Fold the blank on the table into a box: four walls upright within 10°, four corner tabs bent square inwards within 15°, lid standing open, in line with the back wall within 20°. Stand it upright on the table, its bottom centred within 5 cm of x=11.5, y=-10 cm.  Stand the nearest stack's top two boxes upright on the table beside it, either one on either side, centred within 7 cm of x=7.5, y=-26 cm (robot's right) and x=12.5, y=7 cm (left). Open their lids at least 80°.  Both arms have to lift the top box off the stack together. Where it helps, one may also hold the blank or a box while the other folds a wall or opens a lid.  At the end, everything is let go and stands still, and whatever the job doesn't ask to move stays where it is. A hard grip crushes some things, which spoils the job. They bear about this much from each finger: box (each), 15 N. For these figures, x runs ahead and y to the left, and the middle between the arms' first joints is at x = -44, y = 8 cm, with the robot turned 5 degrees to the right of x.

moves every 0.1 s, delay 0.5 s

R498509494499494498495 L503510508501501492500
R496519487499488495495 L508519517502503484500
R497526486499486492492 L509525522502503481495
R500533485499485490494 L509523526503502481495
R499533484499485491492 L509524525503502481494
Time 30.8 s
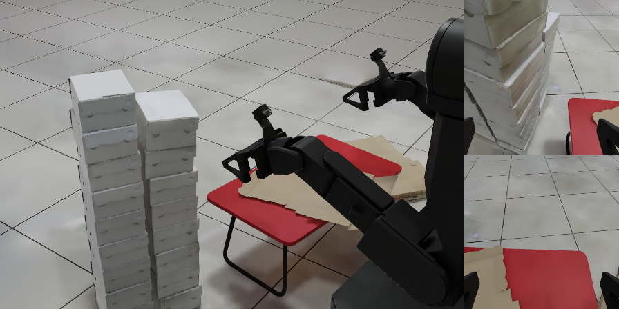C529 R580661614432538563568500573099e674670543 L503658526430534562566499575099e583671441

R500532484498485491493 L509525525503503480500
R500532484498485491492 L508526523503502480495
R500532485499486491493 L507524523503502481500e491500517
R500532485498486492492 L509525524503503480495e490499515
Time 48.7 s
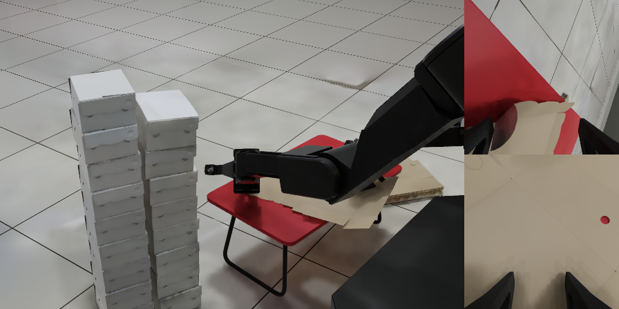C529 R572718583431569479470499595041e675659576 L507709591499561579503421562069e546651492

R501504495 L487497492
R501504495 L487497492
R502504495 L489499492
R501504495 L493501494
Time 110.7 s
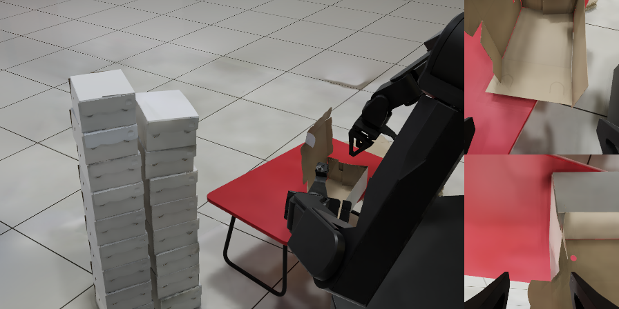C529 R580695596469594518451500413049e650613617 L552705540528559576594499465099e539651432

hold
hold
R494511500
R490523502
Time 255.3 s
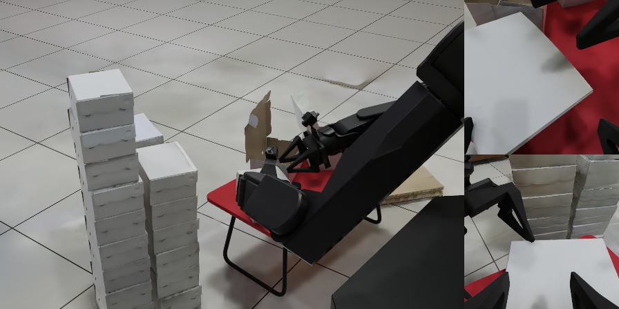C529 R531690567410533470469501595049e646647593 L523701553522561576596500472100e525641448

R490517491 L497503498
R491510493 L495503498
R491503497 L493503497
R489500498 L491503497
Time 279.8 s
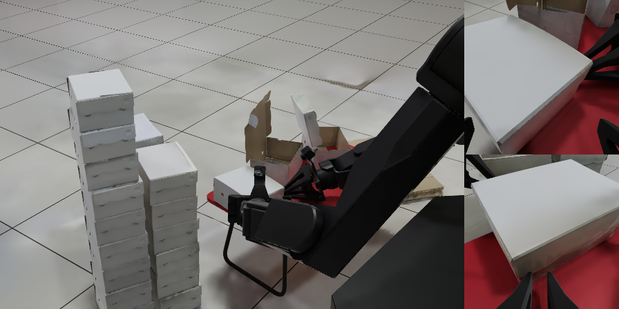C529 R529712570406532486485500599012e640655581 L515707552506542590600501493100e531648445

R502499488499499500500 L514503499500506498500
R505498485499498500500 L511503498499508499495
R506495483499497501500 L510503497499509499495
R508496481499496502500 L510505496499510500492
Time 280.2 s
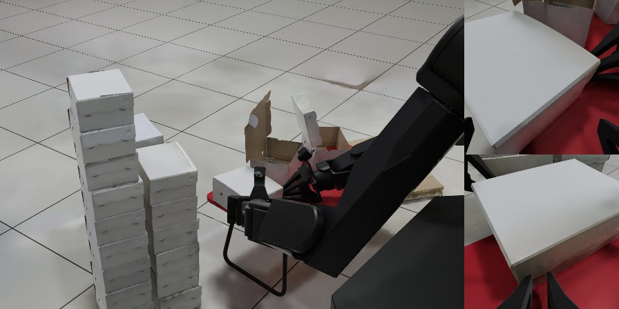C529 R527713569406532486485500599012e638655581 L514709553503544590600502496100e532648446

R507496480498495502500 L509506495498510500492
R506496479498495502500 L509507494497510499492
R505495481499496501500 L509507495498509500493
R504495484499497501500 L510507496498507500495
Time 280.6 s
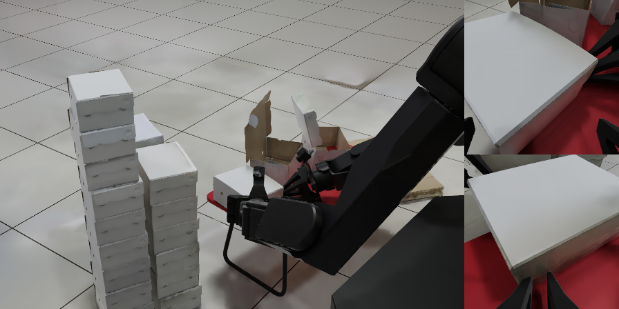C529 R528713569407534487486498599012e638655580 L515708553507543590600501491098e531648447

R503494485499497502500 L511507496498507499493
R504495487499497502500 L511507496498508499495
R503495488499497502500 L511507497498507499500
R504495488499498502500 L512507498498507499500
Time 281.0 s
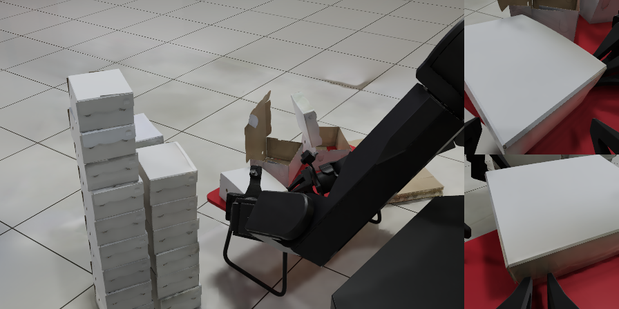C529 R530714566407534484482499598012e640656581 L514708553516542589598502482087e528645450

R504495490499498501500 L511507498498508499500
R503495491 L511506500498506499500
R502495496 L511506502499503499500
R502496498 L512505501
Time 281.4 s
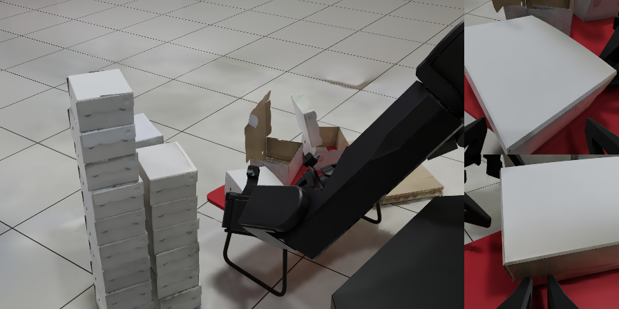C529 R531714562408534481480499598012e641656580 L513708552521543588597502476079e525643452

R502496498 L512505501
R502495498 L512505500499503499500
R500495498 L512505500
R500496499 L510503501
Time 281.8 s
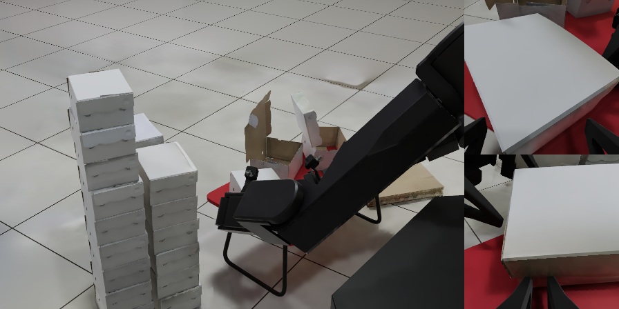C529 R531714560408534479478499597012e641657580 L513708551525543586596502471079e524641454

R499497501 L507502500
R499497501 L506502500
R499498500 L505502500
R498498500 L505502500
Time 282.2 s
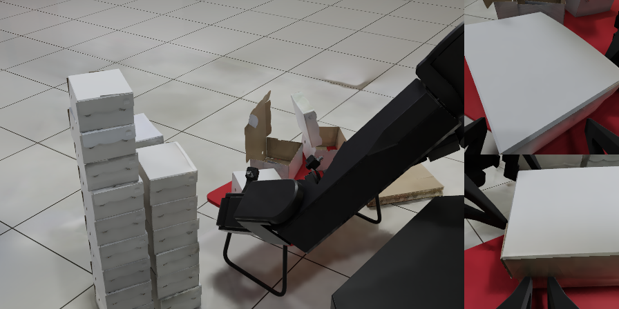C529 R532714559408533478477500597012e642657580 L514709551526544586596502470079e524641455

R498498499 L505502500
R498498500 L505502500
R499498499 L505502500
R498498500 L505502500
R498498499 L505502500
R498498500 L505502500
R499498500 L505502500
R499498499 L505502500
R501498500 L501502499
R504498501 L498502499
R507499501 L494502499
R509501502 L491501500
R506504510499500501509 L492497499
R502505517499501502509 L493493499
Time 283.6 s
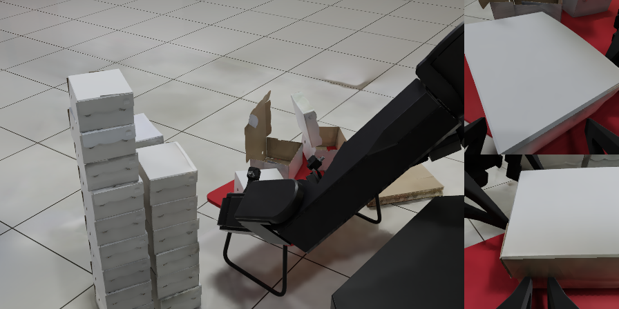C529 R533714559408534478477500597012e643657580 L515709552527543586595502470079e524641455

R502511525500502500522 L493489498
R500510530501503500517 L493486497
R499507527501503500510 L491486495
R496507518 L494491494
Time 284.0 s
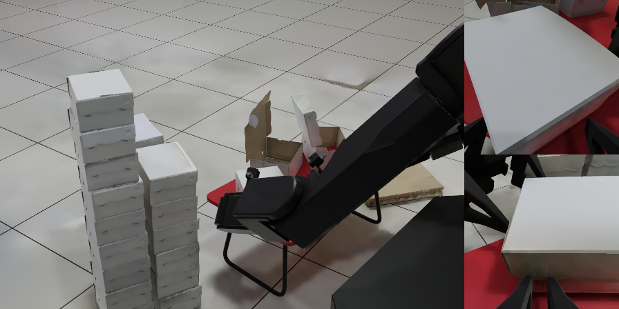C529 R533711558408531477475499597013e644657581 L514709552529543585595500468079e523640457

R494506512501502498500 L496496494
R491504507 L498498494
R490501504 L497497494
R490500502 L499498494
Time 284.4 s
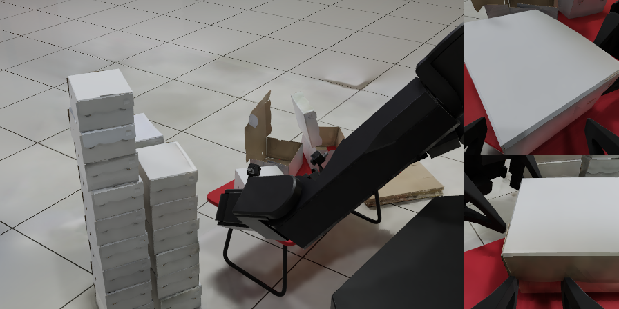C529 R534711562407526475474500597035e643656582 L515707553530544585594500467079e523640457

R491500502 L501500495
R490500501 L503501496
R489500501 L505503496
R490500500 L506502495
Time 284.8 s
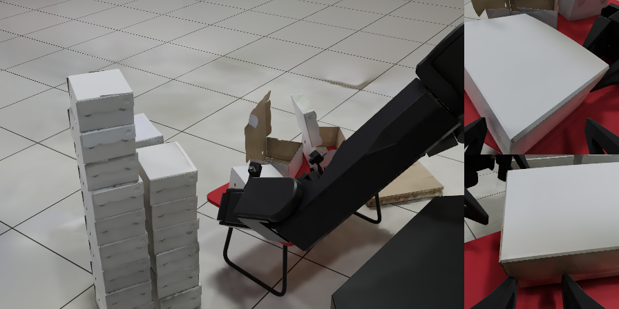C529 R533713565407527476475500597035e641655583 L515707553528544585595501468079e523641455

R492499500 L507502495
R492499500 L508502495
R492499500 L507502495
R492499500 L508502495
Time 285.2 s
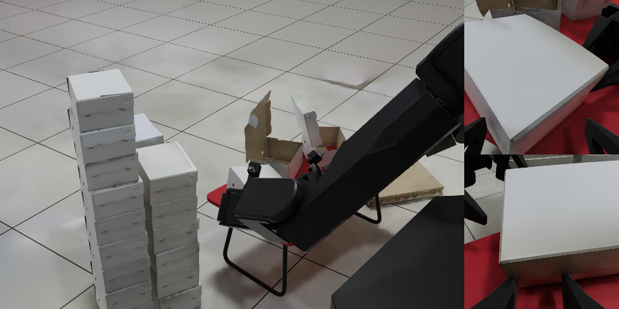C529 R532713565407527476475500597035e640655582 L515707553527544586595502469079e523641455

R492499500 L507502495
R492499500 L507502495
R492499500 L507502495
R492499500 L507502495
R493499500 L507502495
R492499500 L508502495
R492499500 L507502495
R492499500 L507502495
R493499496 L507504494
R495499493 L507506494
R495499489 L507509492
R497499485 L508511491
R497499486 L508510492
R498499484 L509510491
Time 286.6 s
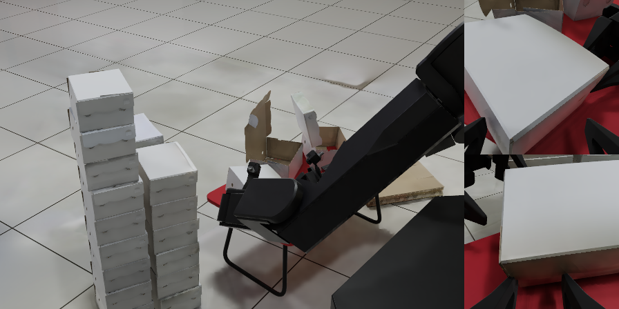C529 R532713565407527476475500597035e640655582 L514707553526544586595502470079e524641455

R498499484 L508509490
R498499484 L508509490
R498499484 L508510489
R498498484 L507510488
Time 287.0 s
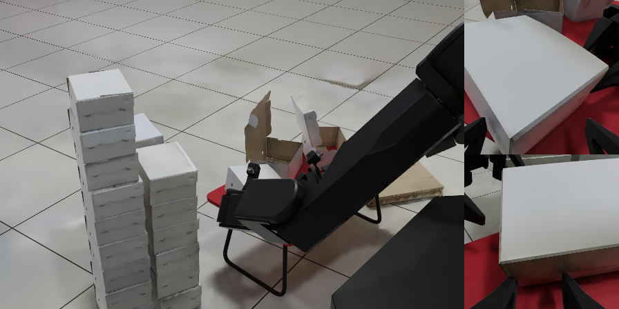C529 R532713565407528478477499597035e640655582 L514707553526543587595503470079e524641455

R498498485 L507510487498501499496
R497498487 L507509487
R496498492 L506508489
R495498494 L506507490
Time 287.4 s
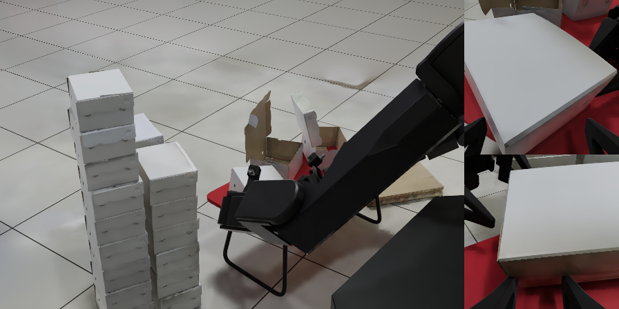C529 R532713562407528478477500597035e641656581 L515707552526542587595503470079e524641454

R495498495 L506506490
R495498495 L506507490
R495498495 L506506490
R495498495 L506506490
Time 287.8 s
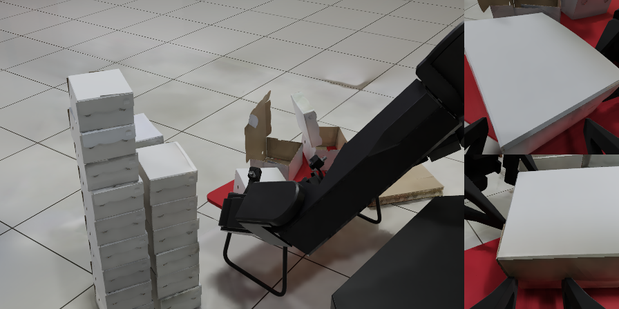C529 R533713559407528477476500597035e642657580 L515708551526542587595502470077e524641454

R495498495 L506506490
R495498495 L506506490
R495498495 L506506490
R495498495 L506506490
R495498495 L506506490
R495498495 L506506490
R495495495 L506506492
R495492495 L506506493
R495489495 L507506494
R495487496 L507506496
R495484497 L507506496
R495484497 L507506496
R495484498 L508504497
R495485498 L509503498
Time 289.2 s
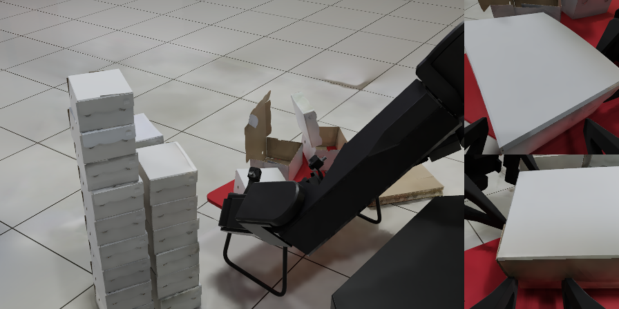C529 R533713559407530477476500597035e642657580 L515708551526542587595502470077e524641454

R496485498 L509502498
R496485498 L509502498
R496485498 L509502498
R496486499 L509502498
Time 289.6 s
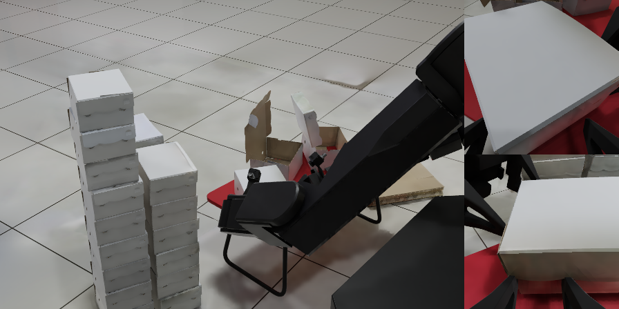C529 R533710558407530477475499597035e644657581 L514709551526543586596502471077e524641454

R497491499 L509501499
R498493500 L510500499
R498492500 L509500499
R498493500 L509500500
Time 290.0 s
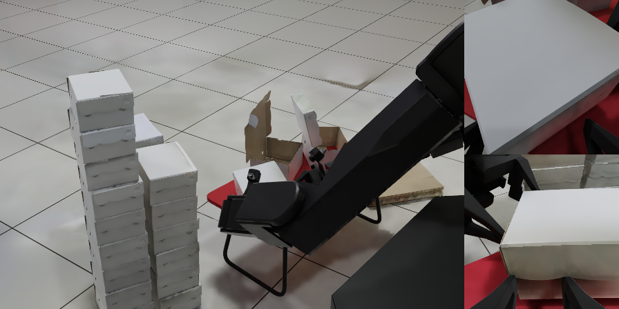C529 R533707558407529477475499597035e645656582 L514710550525544586596502471077e524641454

R498496500 L510500500
L509500500
L509499500
L509499500
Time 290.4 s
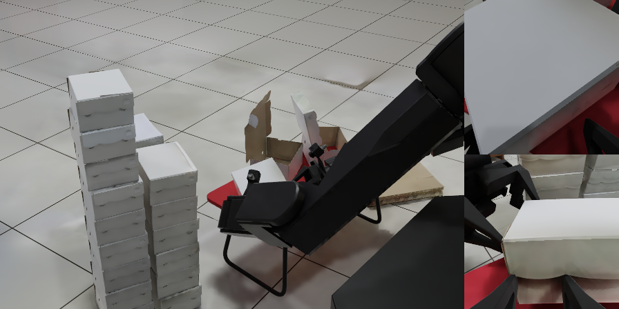C529 R532704558407529476475499597035e646656582 L514710550525544586596502471077e524641454

L509499500
L509499500
L509499500
L509499500
L509499500
L509499501
L509499500
L509499500
L509499500
R500505501 L509498501
R500509501 L509498501
R501514502 L509497501
R502519501 L509497501
R502522501500502497500 L509496502
R503523501500502497500 L509495502
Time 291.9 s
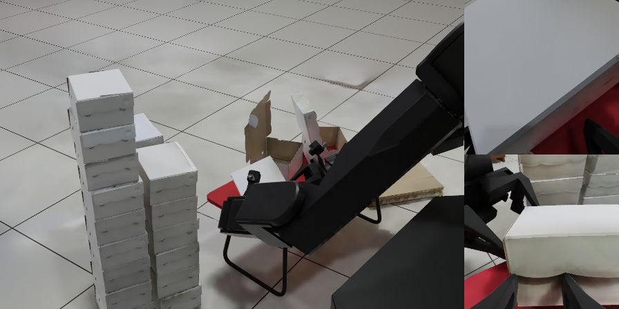C529 R532702558407527476475499597035e646656582 L514710550525545586596502471077e524641454

R504523501500501497500 L509494503
R504524501500501497500 L508494502
R504523501500501497500 L508495502
R504522500500501497500 L506495502
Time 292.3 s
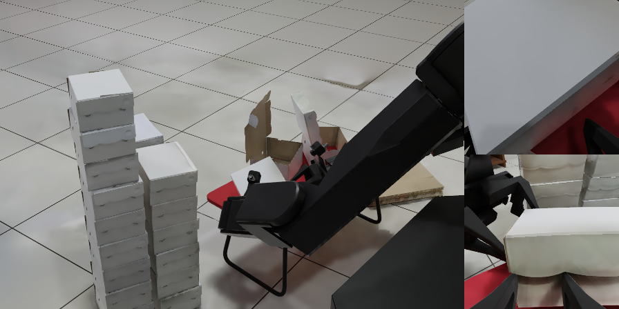C529 R532703558406525476475500597035e646656582 L514711550525545585596502471077e524641454

R507517501501501497500 L502495500
R510513502501501497500 L497495498
R512509502 L491496496
R514506504 L485497494
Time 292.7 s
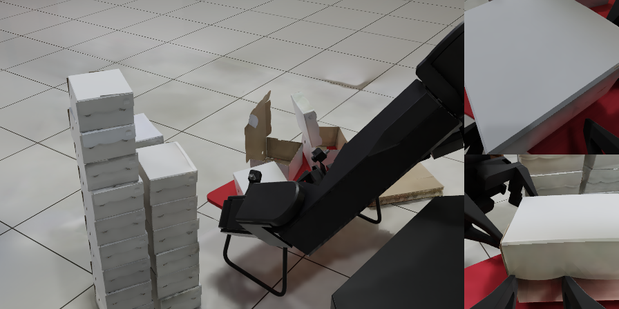C529 R533708558406525476475500597035e645657581 L515710550526545585595502470077e524641454

R514505504 L478497494
R515505505 L474498493499497502500
R513508506 L475499493498497503500
R513512507500501497500 L476497495499496503500
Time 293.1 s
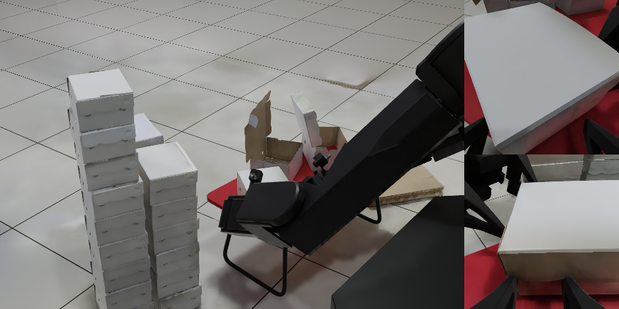C529 R535711558406526477476500597035e645657580 L516709550529543586595500468077e524641454

R512515514500501496500 L479485496504496502510
R512516523501501496500 L482474495507495500510
R511516530502502496500 L485466495510495500518
R509517535502503495500 L483466490510495501512
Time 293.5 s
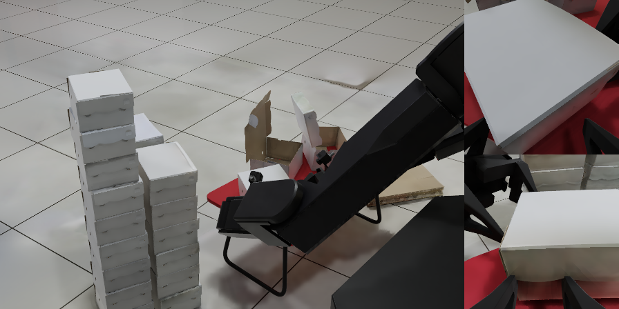C529 R536709558406524476475500597035e647657581 L517710549532542585594498465076e524641455

R508514529502503495500 L481479489506494501507
R508514521502503496500 L481482495505495501500
R510515515501502496500 L482481500505495501500
R510515514501502495500 L482481501505495501500
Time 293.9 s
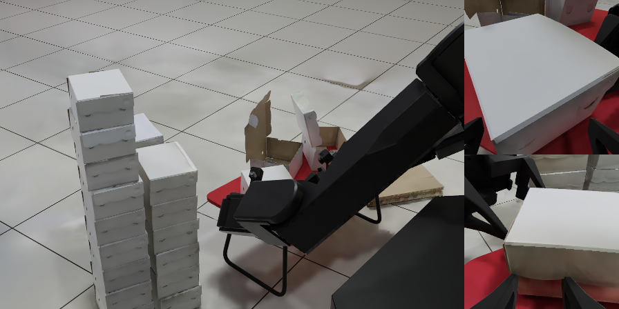C529 R537708559406523474473500596035e647656582 L519705550533537587594498465087e524641453

R509515514501502496500 L484484500505495501500
R509513514501503496500 L482488499503495502500
R508512512501502496500 L483488499503495502500
R505506506 L482487500504495502500
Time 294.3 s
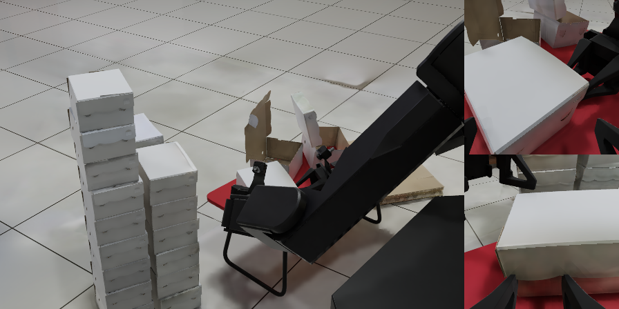C529 R537708563406523474473499596035e647655584 L521698550533528590594498466096e524641448

R502504502 L482488499503495501500
L482489499503495501500
L482490499502495502500
L481493498501496502500
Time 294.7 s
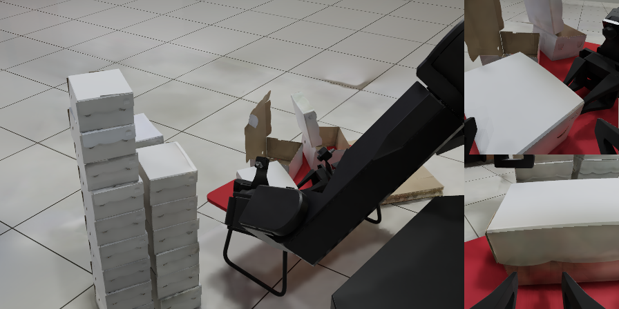C529 R538711566407526476475499597035e647655584 L523695552533523591594498466096e525642448

L481493497501496502500
L479494497501495502500
L479494497501495502500
L480494497501496502500
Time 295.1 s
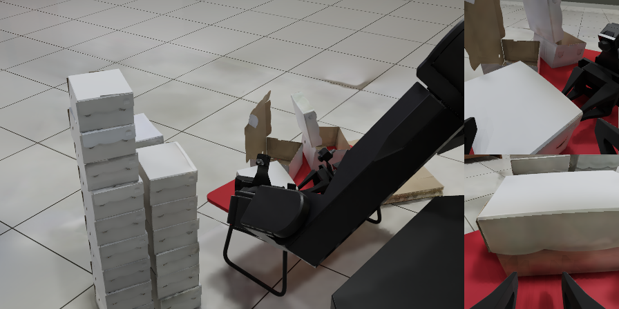C529 R539712567407527476475499597035e647655585 L523693553533520592594499467096e526642447

L484496497500497502500
L487499497499497502500
L489499496
L493499496
L496500498
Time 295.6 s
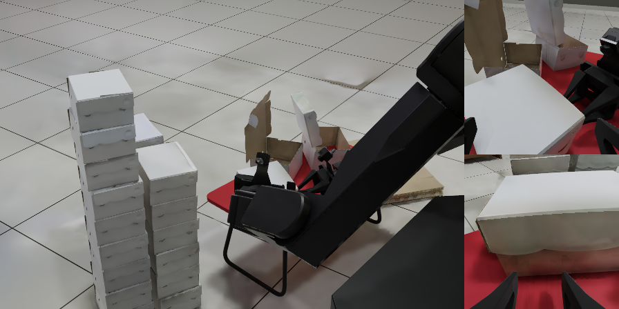C529 R539712567407527476475499597035e647655585 L523691553531519593595499468096e526642447

hold
hold
hold
R494499502500497500500 L503504506496499501500
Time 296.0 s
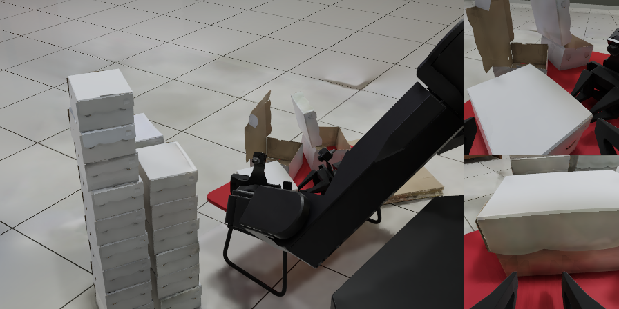C529 R539712567407527476475499597035e647655585 L520691553529519594596500470096e526642446

R488499504500494500500 L505508511491498503500
R483497507501496500500 L508507512494500502500
R481495500501497501500 L511503512499501500500
R484497488500497501500 L511508510
R487500487 L511511509
R490497491 L507514506
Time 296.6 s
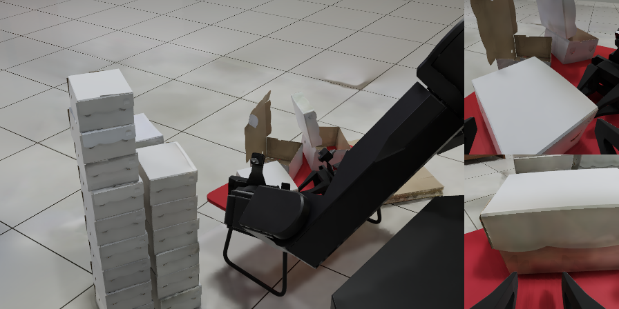C529 R539713568407527474473501596035e646654585 L518694552526526593596500473096e525642446

R493497494 L507515504
R494497494 L508513505
R495497494 L510511506
R494497493 L511510505
